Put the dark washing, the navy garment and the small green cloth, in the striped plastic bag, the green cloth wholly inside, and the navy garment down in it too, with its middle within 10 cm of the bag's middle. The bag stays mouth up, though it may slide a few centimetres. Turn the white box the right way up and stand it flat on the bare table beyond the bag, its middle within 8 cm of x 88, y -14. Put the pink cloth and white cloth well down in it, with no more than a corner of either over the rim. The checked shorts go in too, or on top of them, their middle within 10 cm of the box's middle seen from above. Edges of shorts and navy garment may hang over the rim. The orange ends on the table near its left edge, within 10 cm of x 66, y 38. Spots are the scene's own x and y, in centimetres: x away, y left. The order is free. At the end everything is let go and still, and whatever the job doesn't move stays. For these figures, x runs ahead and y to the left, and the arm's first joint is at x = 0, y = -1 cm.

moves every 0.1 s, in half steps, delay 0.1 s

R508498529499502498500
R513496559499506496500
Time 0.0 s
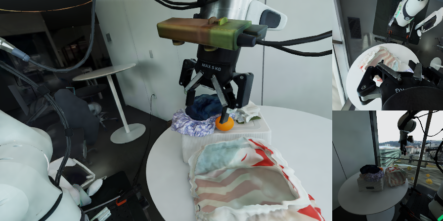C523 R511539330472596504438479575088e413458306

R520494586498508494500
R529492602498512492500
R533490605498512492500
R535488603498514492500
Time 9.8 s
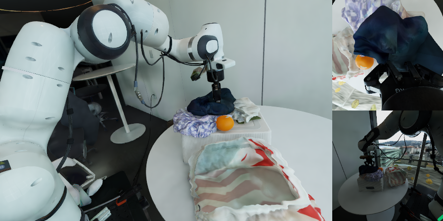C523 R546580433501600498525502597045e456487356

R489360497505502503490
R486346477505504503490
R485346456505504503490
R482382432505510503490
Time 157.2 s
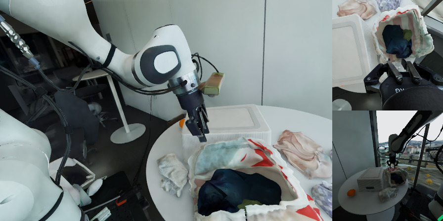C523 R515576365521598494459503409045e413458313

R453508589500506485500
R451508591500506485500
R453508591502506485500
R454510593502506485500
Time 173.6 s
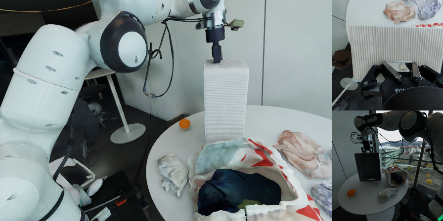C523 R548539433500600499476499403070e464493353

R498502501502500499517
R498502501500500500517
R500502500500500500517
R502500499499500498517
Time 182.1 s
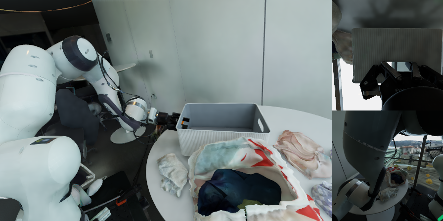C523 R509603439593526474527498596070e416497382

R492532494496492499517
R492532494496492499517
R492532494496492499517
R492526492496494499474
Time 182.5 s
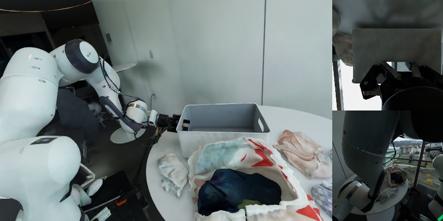C523 R509606439593525474527498596070e416500383

R492522492494494502474
R492516492494494502474
R490514492494494502490
R491512490494494502479
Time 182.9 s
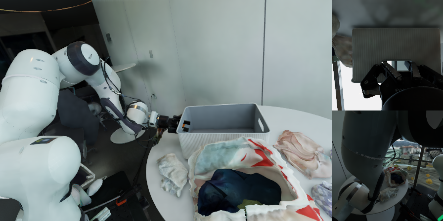C523 R509607440594524474527498596061e416501384

R490514486494494502489
R490512486494494502500
R493508487494494502500
R494506491497496503500
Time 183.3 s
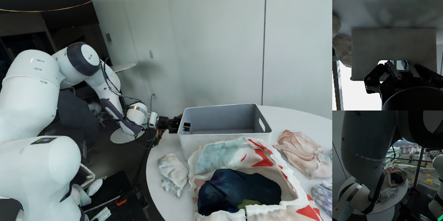C523 R509608439594523475526499597044e415502384

R494504493
R497504497
hold
hold
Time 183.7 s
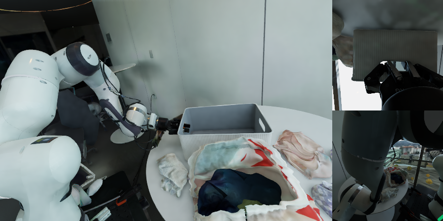C523 R508609438594523476525501597044e415501384

hold
hold
hold
hold
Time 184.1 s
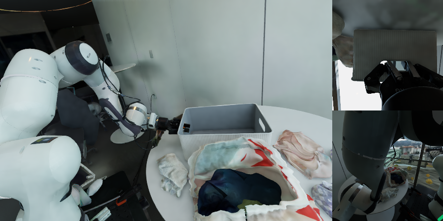C523 R508609438594524476525501597044e415500384

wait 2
R481496507501500502500
R463492510502500506500
R444488515502500508500
R431484514503500510500
R432464509504502524500
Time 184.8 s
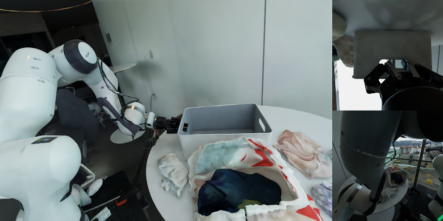C523 R504608440594526478523500597044e414498382

R436446502506504540500
R446432489505498550500
R453424479504492555500
R456428460501482553500
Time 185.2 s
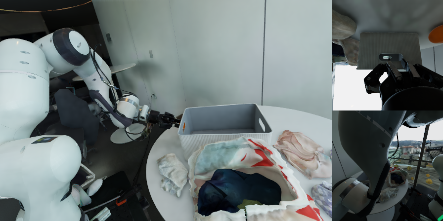C523 R496602444590540481521499598044e414489375

R457436445499474552500
R458448441497466550500
R460452442496462547500
R466458447497460544500
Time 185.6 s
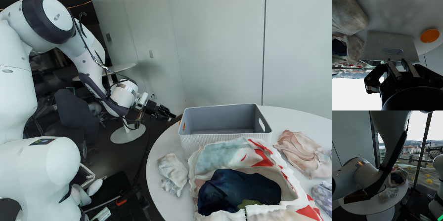C523 R491593440578562493508501600044e418473358

R471462454497458542500
R476468455494456539500
R482472455493456535500
R484478453487456528506
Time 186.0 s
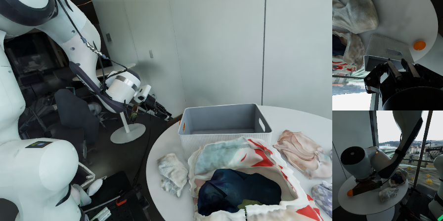C523 R487588434563577509485501599044e421464341

R484480453481454522506
R485484452478452518509
R487486452477450516500
R491490449479450514507
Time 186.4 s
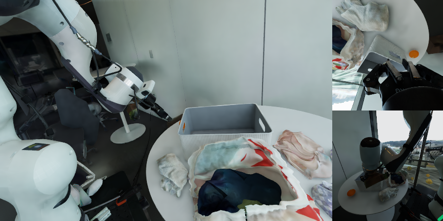C523 R484585428551584516462506592052e422461330

R494490444479448514500
R495494441479448514507
R495494439479448514500
R496498435479450514507
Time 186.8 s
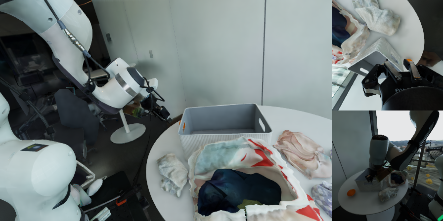C523 R482584421541589519438511578060e422459322

R495500433479448514500
R494502437479448516507
R491502442479448516500
R490504447479448516507
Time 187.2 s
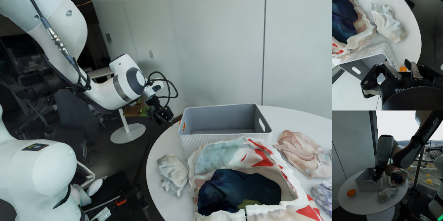C523 R481585411530593519420514558067e422459314

R489504449477448516500
R489504449475448517507
R489502451475446517500
R489502451475446517515
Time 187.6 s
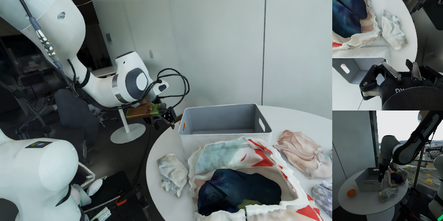C523 R480586404519597516407513533075e423459307

R490500453476448519511
R494498469483464515510
R497494474485468512500
R498494478485468512500
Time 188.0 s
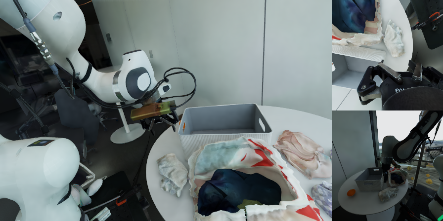C523 R479587397511599510401510509088e425460303

R501494479485470512500
R502492485488476511500
R505492486488480511500
R503492487488480511500
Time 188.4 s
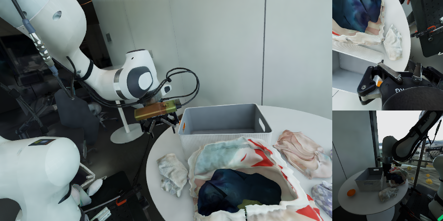C523 R478588393506600506400507494088e426460302

R502492485488478511500
R502492485488478509500
R504490491490484509500
R503488497492492508500
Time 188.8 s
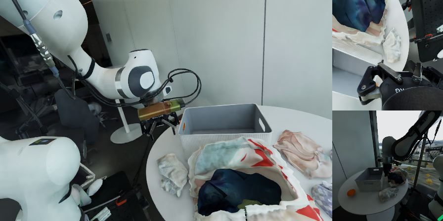C523 R478589390503600502401504484088e426460302

R505488503494496508500
R505488505495498505500
R505490505495498505500
R505490503495500505500
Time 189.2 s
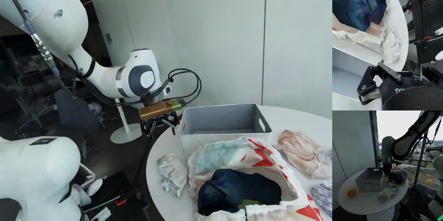C523 R477588390502600501402503481088e426460302

R507492504
R507494502
R506500500
R504504499
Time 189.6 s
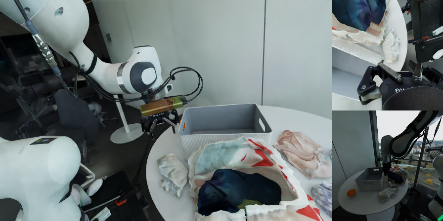C523 R478587390500600500402500481088e427460302

R502506499
R500504500
hold
hold
